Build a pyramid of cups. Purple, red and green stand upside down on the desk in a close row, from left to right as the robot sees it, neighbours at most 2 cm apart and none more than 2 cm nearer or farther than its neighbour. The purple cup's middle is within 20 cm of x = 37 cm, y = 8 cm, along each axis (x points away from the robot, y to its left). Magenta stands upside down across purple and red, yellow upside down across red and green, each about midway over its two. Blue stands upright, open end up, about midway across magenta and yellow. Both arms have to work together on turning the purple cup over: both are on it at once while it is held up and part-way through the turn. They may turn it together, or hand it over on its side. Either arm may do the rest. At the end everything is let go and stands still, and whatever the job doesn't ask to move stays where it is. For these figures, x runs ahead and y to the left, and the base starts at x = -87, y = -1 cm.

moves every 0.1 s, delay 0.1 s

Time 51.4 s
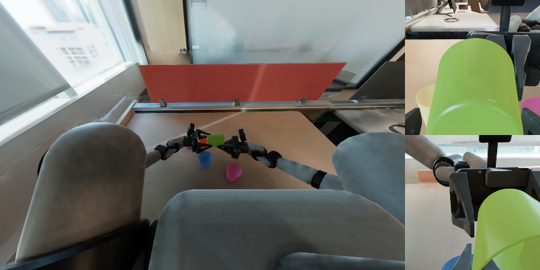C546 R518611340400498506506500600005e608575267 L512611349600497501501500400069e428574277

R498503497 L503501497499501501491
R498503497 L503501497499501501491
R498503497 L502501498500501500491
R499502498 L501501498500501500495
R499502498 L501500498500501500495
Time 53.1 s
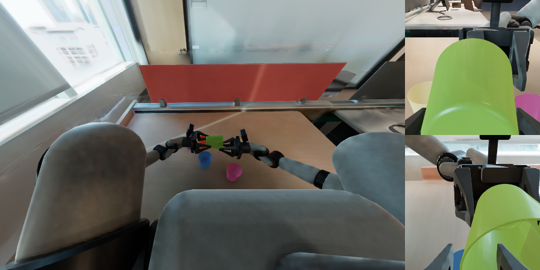C546 R521611339400500505505500600031e609573267 L510611347600498498498499400061e427572277

R511503499499500494500 L492503506501498506500
R509504498499500488500 L500505510500499512500
R507504497500499484500 L505505513501499517500
R507505495500499482500 L509503514502500519500
R507506496500499481500 L508504514501500519500
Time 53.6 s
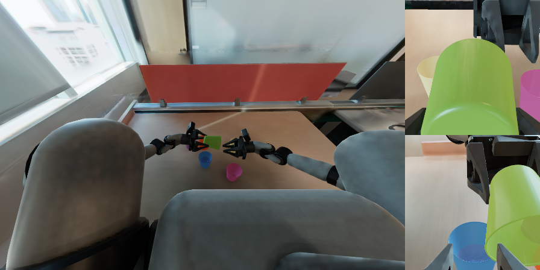C546 R526614338402518504504501600031e614565267 L509614351598518499499499400061e425567280

R507506495500499481500 L508505515501499519500
R507505496500499481500 L509504514502500519500
R507505495499499481500 L511503514502500519500
R506505496499499482500 L512502515502500519500
R506504496500499482500 L512503514501500518500
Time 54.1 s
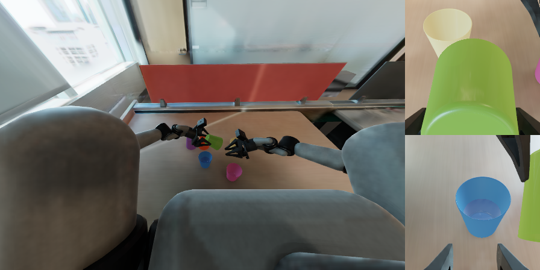C546 R529618336413550501503502600031e617553268 L511619357585552499500498400061e427558287

R506505496500499481500 L512502514501500518500
R506504496500498481500 L511503514502500519500
R506504496500498482500 L511503515502501519500
R505504496500499482500 L511504516502500518500
R502504495500498482500 L511505514501500518500
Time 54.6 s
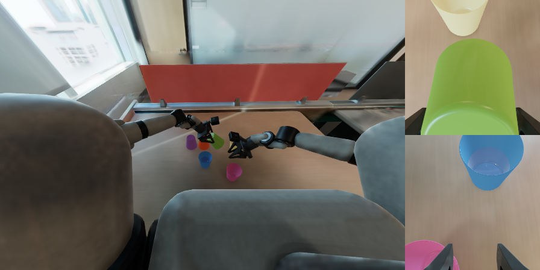C546 R534622333436577499502503600031e617546271 L516622364563578500500499400061e436551296

R501503495500498483500 L512505512500501519500
R502502495499498483500 L512505513500501519500
R502503495499498483500 L514503514501501519500
R501503496500497483500 L514504512501501519500
R501502496500497482500 L514504512501501518500
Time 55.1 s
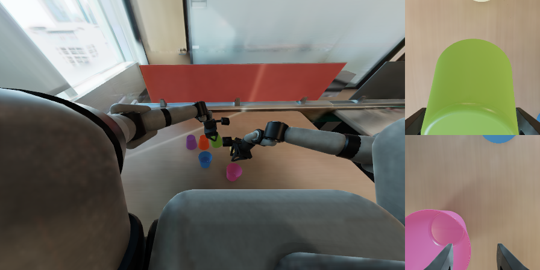C546 R538626331465594497502504600031e613545277 L519627370531595500501499400061e453547306

R501502496499498482500e482493524 L514504512501501518500
R501503498500498484500e481493523 L512508510500501516500
R503504501500498487500 L513510507500501512500
R501503500500499490500 L510510504500501509500
R501504499500499494500 L506510501500500505500
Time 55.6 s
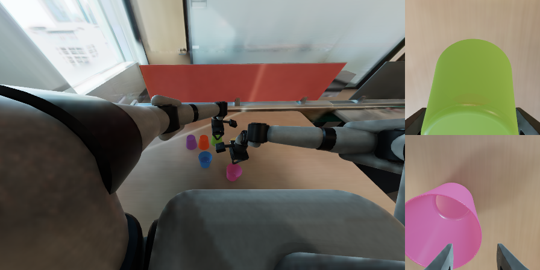C546 R539628329492600495500505600031e605544286 L523630376504600500500500400061e474545311

R499504499500499497500 L504509499
R501505500 L501510499
R500505499 L499508500
R500504498499500498500 L500507500
R501504498 L503506501
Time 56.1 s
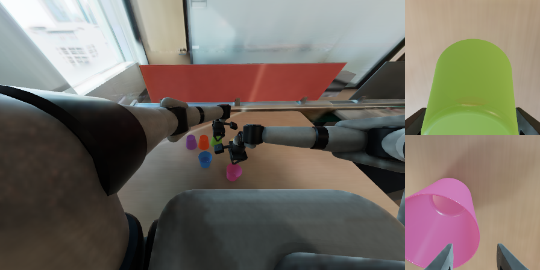C546 R540630329497600495500505600031e603544289 L523634375499600500501500400061e479546310

R500504497 L503507501
R501503500 L503506501500501500500
R500503499 L503503501
R499502499 L504500501
R499501499 L503500500
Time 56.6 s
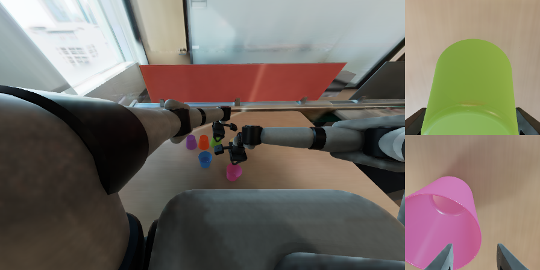C546 R540631329499600495501505600031e602544289 L523636376498600500500500400061e481547310

L503500500
L502500500
hold
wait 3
R500506501500499499500 L499504500502500500500
R500512502 L498508500504500500500
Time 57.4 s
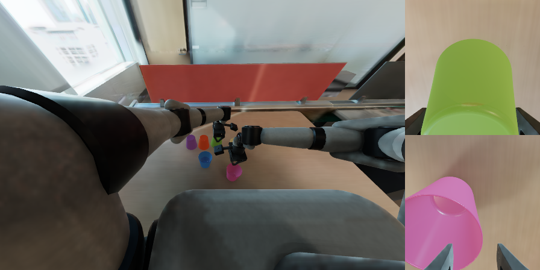C546 R540631329499600495501505600031e602545289 L524636376499600500500500400061e481547310

R499515501 L497509500504500500500
R498515499 L495509499
R498515499 L495507499
R498515498 L497506499
R498516498500500500495 L498503501
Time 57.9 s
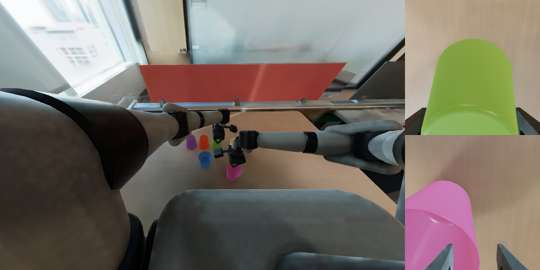C546 R541638329500600494500506600031e601548290 L524639376501600503500503400061e479549310

R498516498500500500495 L497503501
R498509499500500501491 L498501501501500501524
R498503500500499501491 L500501501501500501524
R499500501500500501491 L499500501501500501515
R499500501500500500491
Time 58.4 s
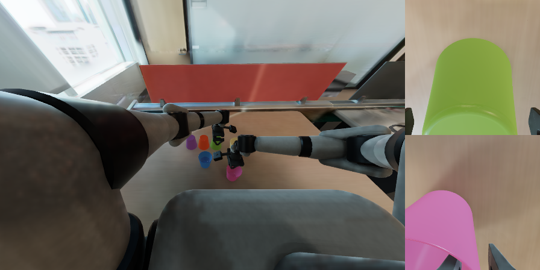C546 R540643328500600494500506600017e600552290 L523640376500600503500503400082e479550310

R499499501501500500493
R499499501501500500495
R499499500500500501495
R500500500500500500495
hold
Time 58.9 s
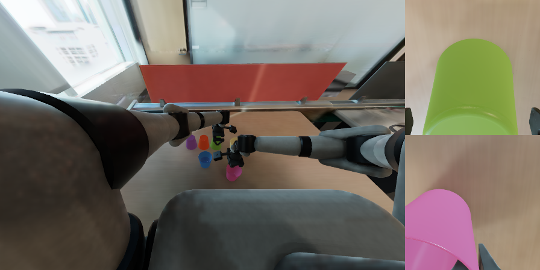C546 R540643329500600494500506600005e600551290 L523640376500600504500504400083e479550310

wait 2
R500489501500500501506 L500489500
R499479501 L500478500
R497473505500500506500 L498470498500500494500
R496473509500501510500 L493469495500500489500
R495481511500501515500 L483480493500499485500
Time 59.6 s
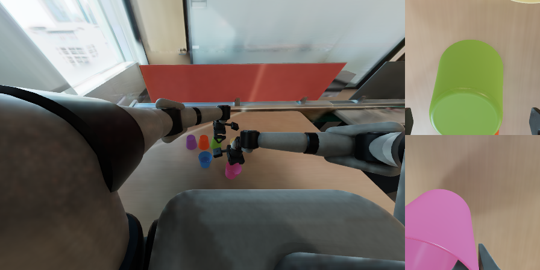C546 R538635330494600495499505600005e602549288 L525632374505600504498504400083e473547310

R493490509499500518500 L478488493500498483500
R494494508499501519500 L480493491499499480500
R493495507499501519500 L483495487499500480500
R492493510499500519500 L483494488499500480500
R492493510499501519500 L484492488499500479500
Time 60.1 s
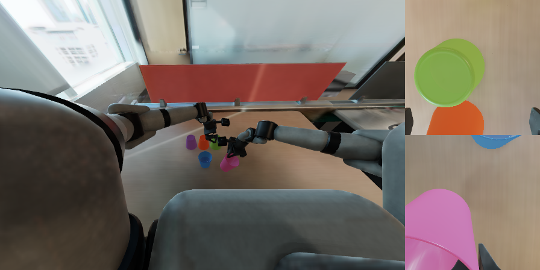C546 R533628336462592495497504600005e610548281 L517626369536593503500503400083e448547304

R494494511499501518500 L484492489499499479500
R494494511499501518500 L484493488499499480500
R493494511499501519500 L485493487499500480500
R493493510499501519500 L486492487500500480500
R493494509498500519500 L485492487500500480500
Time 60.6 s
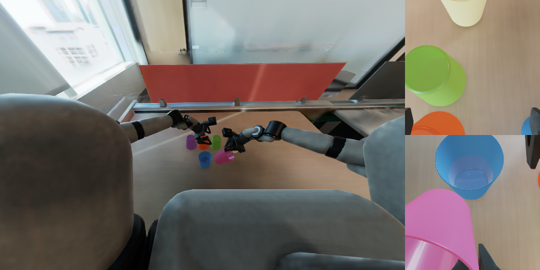C546 R528623342433574496496502600005e612553278 L511622362567574502500502400083e431551293

R491493510499500519500 L485492487499500479500
R490492512499500519500 L485492487499500479500
R488491510499500520500 L485492486499501480500
R489491512499500520500 L485493486499501480500
R489491511499500520500 L484493488499500480500
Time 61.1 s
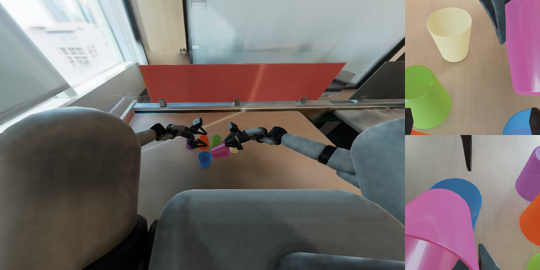C546 R524618348412547495495502600005e609563277 L505617356589545501500502400083e424557283

R488491511499500520500 L484494488499500481500
R489492509500500518500 L486494488499500483500
R492494507500500512500 L489495492500500488500
R494494506499500511500 L492496494500500490500
R495493507500500511500 L493494496501500490500
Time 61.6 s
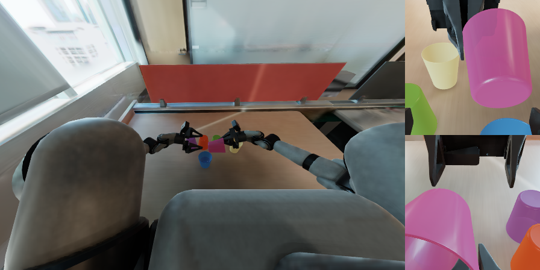C546 R520615352402521495495501600005e603574277 L500614350598518500500500400083e422564277

R495494507500500510500 L493495496501500490500
R495496504500500508500 L495496496500500492500
R497496505500500506500 L497496497500500494500
R498496505500500506500 L500495499501500495500
R498495505500500506500 L501495500502500496500
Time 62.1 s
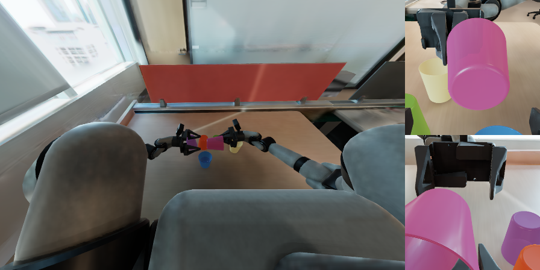C546 R518613355400508494494500600005e599579278 L497613348600506500500499400083e422567275

R498496504500500506500 L503496499501500496500
R498497503500500505500 L502496500501500496500
R499498502500501503500 L501496500501500497500
R500498501 L500497501
R501498502 L499497502
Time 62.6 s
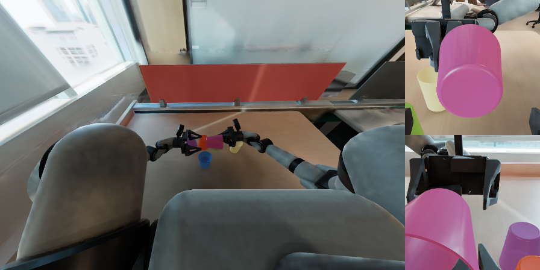C546 R517612356400501494494500600005e596581279 L499612347600501500500499400083e423569275

R501498502 L499497502
R501498501 L499497502
R501498501 L499498501
hold
hold
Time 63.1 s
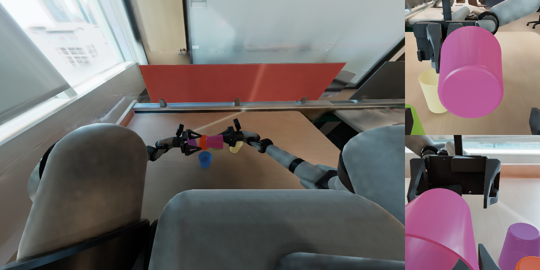C546 R517611356400501495495500600005e596582279 L499611347600500500500500400083e423569275

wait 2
R495500500 L504499501500500499500
R490500500 L509498501500501497500
R486501500 L513498501
R483501499 L514499500
R484502497 L513501500500500501495
R486502497 L512501500500500501495
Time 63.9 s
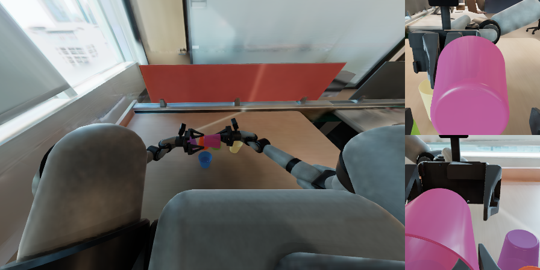C546 R513611357400499496496499600005e594583279 L502610348600497500500500400082e425571275

R491502498 L510501498499500500491
R493501498 L506501497500501500491
R496501498 L503502498500501501491
R497502498 L503502498500501501491
R497502498 L503501498499500501491
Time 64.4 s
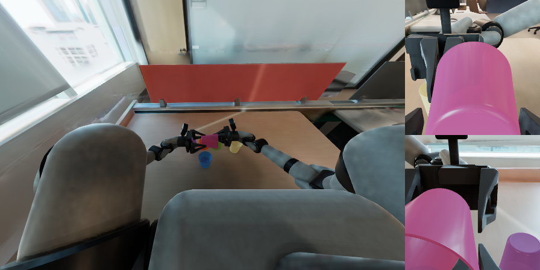C546 R511611357400499496496500600005e593583280 L505610349600497500500501400066e425572276

R497502498 L502501498499500501491
R497501497 L502501499499500501491
R497501498 L502501499500501500495
R498501498 L502500499500500500495
R498501498500499500528 L502500499500500500495
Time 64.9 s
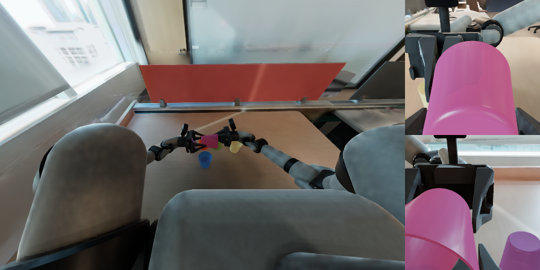C546 R511611357400500496496500600005e593583280 L505611348600498501501500400061e425572276

R498500498500499500528 L502500499500500500506
R500499500500500500518
R503500502
R502500502
R502500502
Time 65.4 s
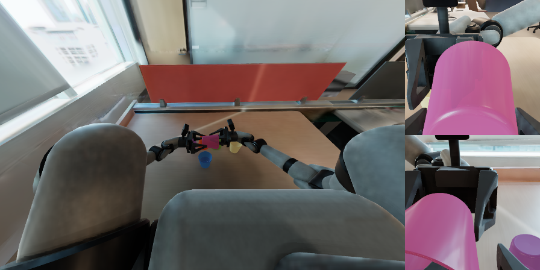C546 R509611356400500495495500600031e593583280 L505611348600498500500500400061e425572276

R502500502
R508500502 L493500501
R513500502 L487500500
R517500501 L484501499
R517501501 L482500501
R515502501500500498500 L485501503500500503500
R513503501501501495500 L488502504500500507500
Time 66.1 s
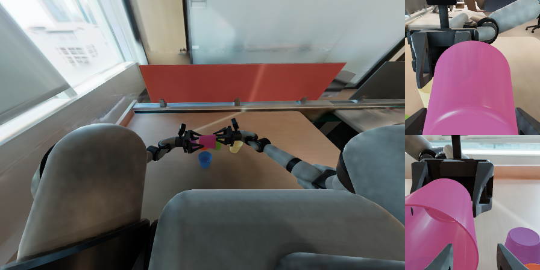C546 R515611357400501495495500600031e595581279 L501611348600498500500500400061e424570275

R514505500501501488500 L492501508500500513500
R515505501501501483500 L493498513501500518500
R515506500501500481500 L496496513501501519500
R516508500501501481500 L496497513501500520500
R515508499501501481500 L496498512501500520500
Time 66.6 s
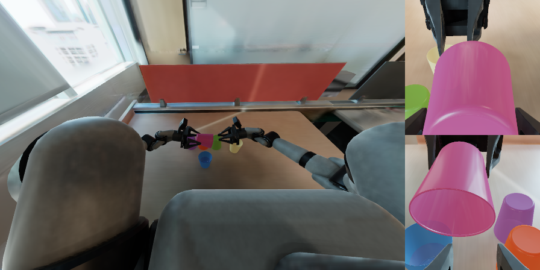C546 R522614357403525496496500600031e602573279 L498611353597524500500499400061e421560278

R516507500501501481500 L496497512501500520500
R516507500501500481500 L495497514501500520500
R516507500501500481500 L496497513501500520500
R515507500501501481500 L497497513501500519500
R515506501502501481500 L499496513500501519500
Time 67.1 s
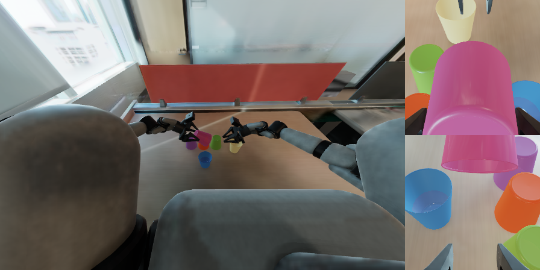C546 R530618357417556498497500600031e608562280 L495611359582557501501500400061e421548282

R515506500502501481500 L500495513500501519500
R515506500501501482500 L500494513501501519500
R514506500501500482500 L500495512501501519500
R515506501501500481500 L500496511500501519500
R514505500502500481500 L500496511500502519500
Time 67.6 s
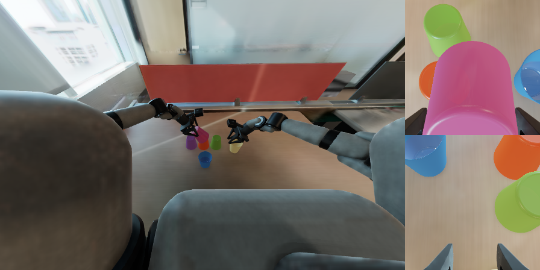C546 R538622358440580500499499600031e609553283 L494610365557582501501500400061e426540289

R513504500502500482500 L499497512500501519500
R511505500501500482500 L498497513500500520500
R511505500501500482500 L499497513499501520500
R510504499501500482500 L500495513500501519500
R511504499501500482500 L499495513500500519500
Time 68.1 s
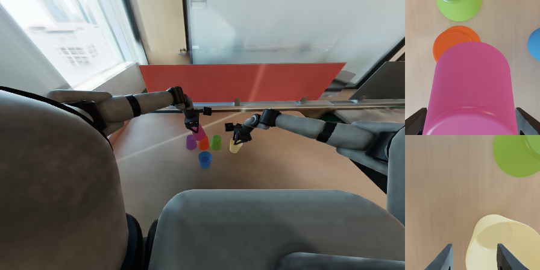C546 R547626358472596503501497600031e606547286 L492610371525597500500500400061e436534298

R509506500500500483500 L499501511500500517500
R508507501500500485500 L500505509500501514500
R506506500500500490500 L501506504499501509500
R503505499500500495500 L500507502499500504500
R502505499 L498507501
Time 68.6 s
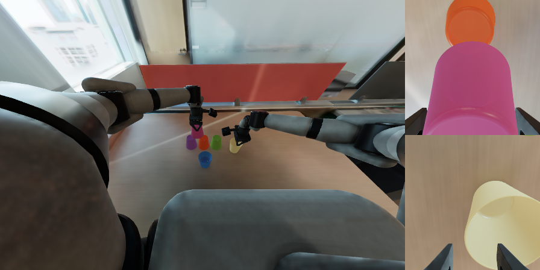C546 R551628359495600505500495600031e602545291 L493611375502600501499501400061e447532304

R502506498 L496508500
R502507497499499498500 L496508500499499502500
R501507498 L497509500
R500506497 L499508499
R500505498499500499500 L499508499
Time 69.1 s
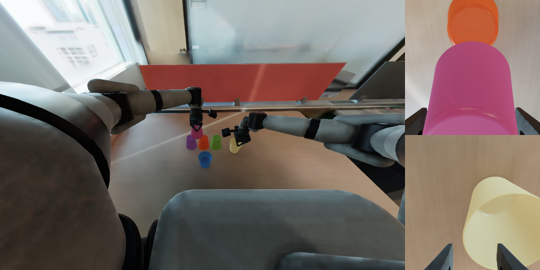C546 R552630359498600505500495600031e601545292 L492613376501600501499501400061e448533305

R501505498 L497507500
R500505497 L498505500
R500504496 L498503500
R501504497 L498502500
R501503497 L498503500
R501503497 L498503500
R500502497 L498502500
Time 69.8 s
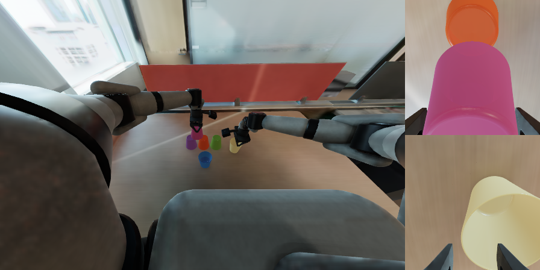C546 R552631359499600505500495600031e600546292 L492614376500600500500500400061e449534305

hold
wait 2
R500506498 L501504500501500500500
R501512496 L501507501502500501500
R500516497 L502509500
R500517498 L502508500
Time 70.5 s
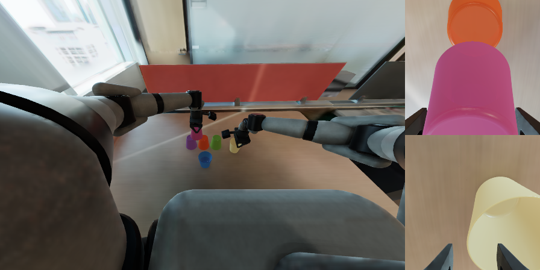C546 R553633358499600504500496600031e600547292 L492616376499600502500502400061e449535305

R499516501 L500505501
R498515501 L500503500
R498515502501500500495 L501501500
R497515502501500500495 L501501500
R497509502501499500491 L501501500501500500524
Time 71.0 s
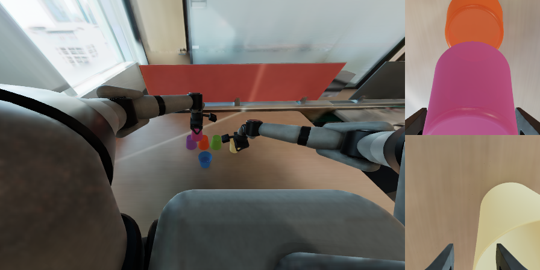C546 R553641357500600504501496600028e599551292 L492619376499600502500502400061e449536305

R497503502501499501491 L501500500501500500524
R498499502501499501491 L500500500500500500515
R499499502501500500491
R499498503501500500493
R499499502501500501495
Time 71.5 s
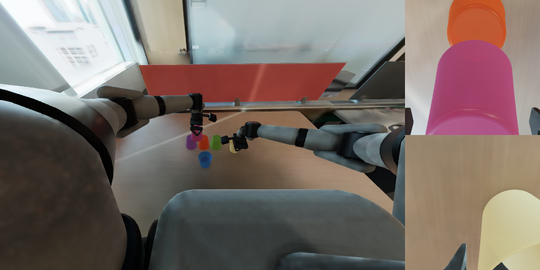C546 R553643357500600503500497600010e598553292 L492619377499600503500503400083e450536305

R500500501501500500495
R500499501500500500495
hold
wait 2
R500490500500500501506 L500488500
R500480500 L500477499
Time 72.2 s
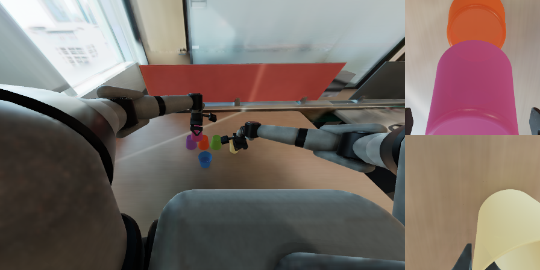C546 R552643357500600504500496600005e599552292 L492619376499600502500502400083e449536305

R495472498500500506500 L501471496501500495500
R492472496501500511500 L500471493501499490500
R490480492501500515500 L497482488500499484500
R489488490500501517500 L496492486500499481500
R487495485499500519500 L497500482500499480500
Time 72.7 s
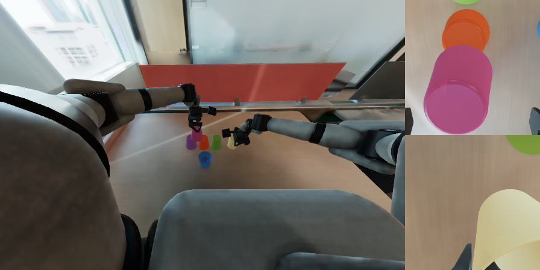C546 R548631356482598506500494600005e605548288 L493608372516599502499502400083e440532300

R486494485499500519500 L498502481500499480500
R487492486499501519500 L499500482500500480500
R486492487500501519500 L498499482500500480500
R486492487500500519500 L498499482499499480500
R486492487500500519500 L499498482499499480500
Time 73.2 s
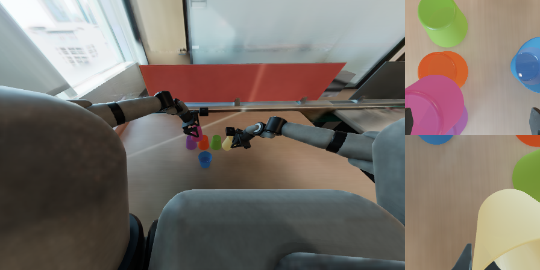C546 R540626350450586505502496600005e612549279 L494607362550587501499502400083e425536289

R486491488500500519500 L499498483500499480500
R486491488500500519500 L500498482500499480500
R485492487499500519500 L499498482500499480500
R485491487499501519500 L500497482500499480500
R486491488500501519500 L500497483500499480500
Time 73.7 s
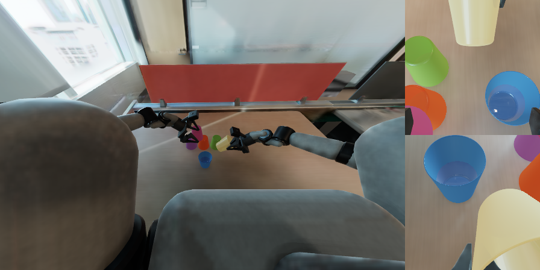C546 R531621343423564504503497600005e615553273 L495606353577564500499501400083e418541279

R487492489500501519500 L500497483500499480500
R487492489500501519500 L500498484499499480500
R487493489499501519500 L499500484499499480500
R486492489499500520500 L498506487499499480500
R487492490500500518500 L497511490499499481500
